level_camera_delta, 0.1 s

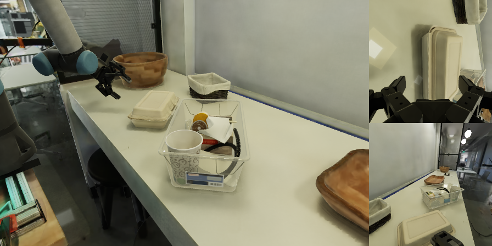R -251 301 882, 76 64 -15, 62 -77 -12, 85. Camera 402, -1 46 89, 100 3 0

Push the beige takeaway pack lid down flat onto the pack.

done
